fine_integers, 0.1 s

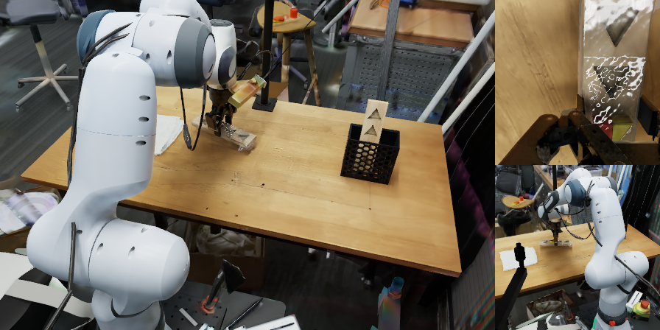R 661 64 44, 2 1 -100, -96 27 -2, 54. Camera -300 -320 805, 71 23 -66, 30 -95 1
66080,6384,4421,-18874,24822,-154,5415

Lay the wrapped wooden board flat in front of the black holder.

65331,6262,5631,-18987,24998,114,1399
